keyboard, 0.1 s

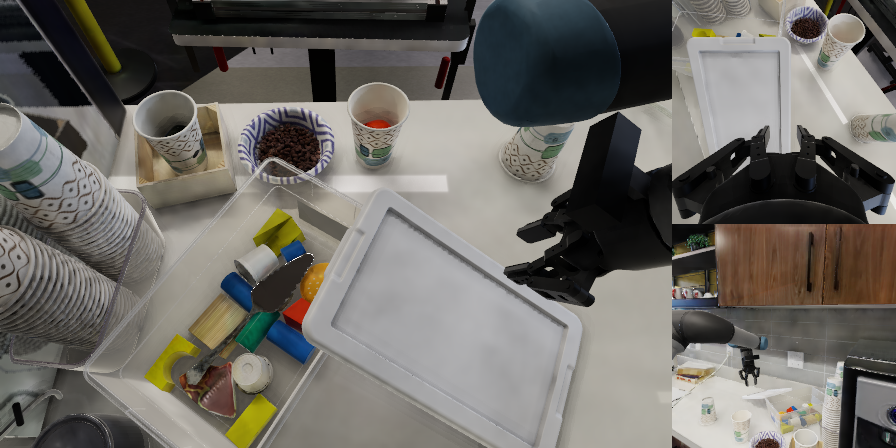R 203 431 184, -35 92 19, 44 -1 90, 43. Camera 579, -1 89 45, 100 1 0

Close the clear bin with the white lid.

> a1 f3 w1
